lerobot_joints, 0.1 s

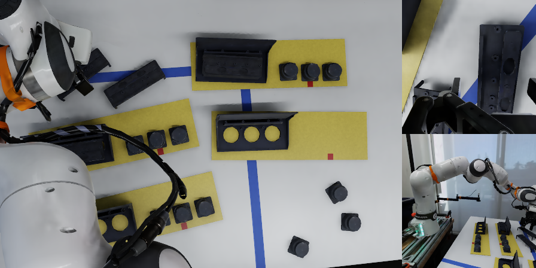R joints 37 70 -24 -60 23 117 72, 669 279 37, -14 -9 -99, 84 52 -16, 84. Camera 458 72 966, 5 -7 -100, -11 -99 6
{"j1.pos": 36.8, "j2.pos": 69.7, "j3.pos": -23.7, "j4.pos": -59.5, "j5.pos": 23.0, "j6.pos": 116.9, "j7.pos": 72.1, "grip.pos": 96}

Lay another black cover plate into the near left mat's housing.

{"j1.pos": 36.2, "j2.pos": 70.7, "j3.pos": -23.3, "j4.pos": -58.5, "j5.pos": 23.5, "j6.pos": 118.2, "j7.pos": 71.6, "grip.pos": 96}
